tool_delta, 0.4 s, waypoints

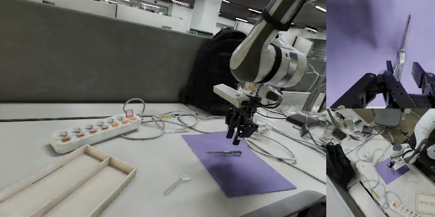R 299 291 584, -1 100 1, -28 -2 96, 36. Camera 366, 6 36 93, 98 -18 0

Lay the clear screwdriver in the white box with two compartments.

R477502509502500501499
